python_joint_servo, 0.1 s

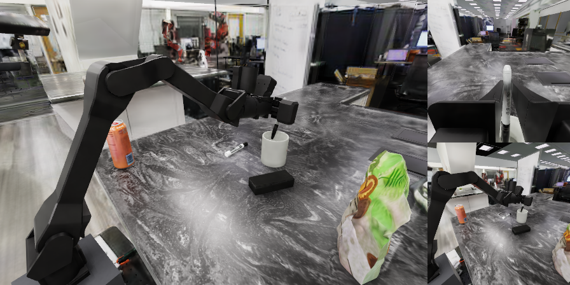R joints -9 123 85 27 2 0, 621 -107 187, 97 -19 -18, -19 -98 0, 8. Camera 10 -374 388, 66 60 -45, 66 -75 -4
arm.servo_j([-0.162, 2.140, 1.492, 0.469, 0.030, 0.000])
arm.gripper.move(0.008)

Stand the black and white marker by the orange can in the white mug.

arm.servo_j([-0.159, 2.154, 1.463, 0.512, 0.041, 0.001])
arm.gripper.move(0.000)
